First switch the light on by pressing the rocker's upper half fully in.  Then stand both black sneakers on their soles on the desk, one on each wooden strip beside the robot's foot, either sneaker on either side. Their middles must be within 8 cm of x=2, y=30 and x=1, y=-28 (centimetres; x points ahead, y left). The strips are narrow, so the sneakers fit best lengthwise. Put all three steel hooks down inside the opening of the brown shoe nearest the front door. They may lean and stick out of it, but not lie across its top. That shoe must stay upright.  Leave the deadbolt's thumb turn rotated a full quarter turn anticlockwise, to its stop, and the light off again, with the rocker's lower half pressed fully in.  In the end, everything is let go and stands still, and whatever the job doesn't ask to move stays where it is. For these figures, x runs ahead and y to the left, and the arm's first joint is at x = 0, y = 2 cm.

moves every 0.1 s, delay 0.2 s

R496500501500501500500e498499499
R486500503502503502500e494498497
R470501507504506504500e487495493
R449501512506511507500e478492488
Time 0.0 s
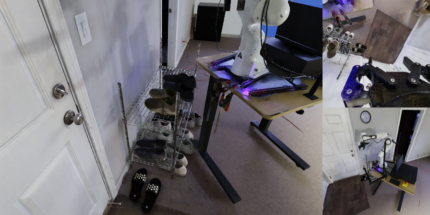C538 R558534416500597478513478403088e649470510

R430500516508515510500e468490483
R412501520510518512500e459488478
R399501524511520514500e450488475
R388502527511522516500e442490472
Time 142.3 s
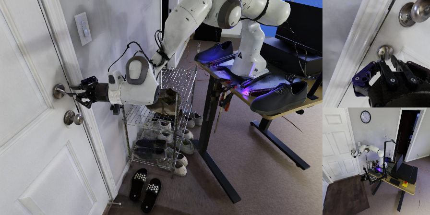C538 R409601404401505515489549414027e554540457

R488504497501499497500
R488504498500499497500
R487504500500499497500
R488505500500499496500
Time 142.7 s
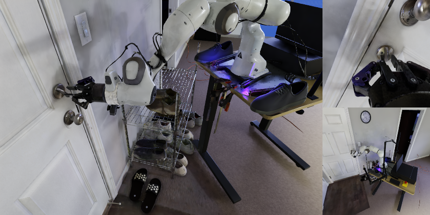C538 R406601404401504514490550414027e553546458

R491505501500500496500
R494505500500500496500
R497505499500500496488
R498504499499500496488
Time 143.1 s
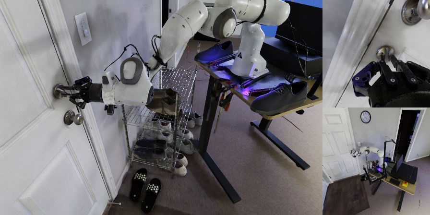C538 R403601404401504514490550414027e553550459

R499504499499500496491
R499504500499500496500
R499504500500500496500
R499503501
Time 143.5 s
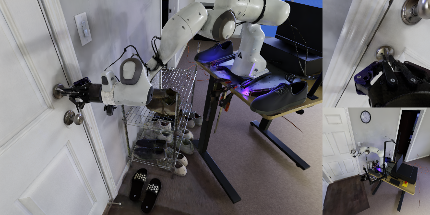C538 R403602404401504514490550414015e553552460

R499502501
hold
hold
hold
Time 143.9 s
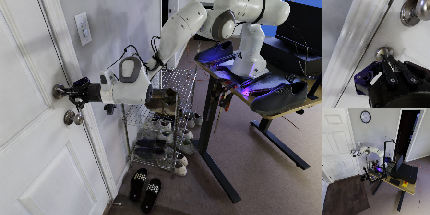C538 R402602404401507514492550414015e552553460

R501500499512499499500
R501499500524498497500
R500499499535497495500
R500499499543497494500
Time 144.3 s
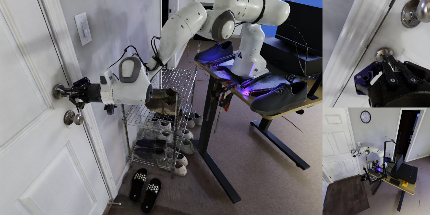C538 R402603404401507513493555417015e552553460

R500498499547496494500
R500498498549496494500
R501498497550495495500
R502498497550495495500
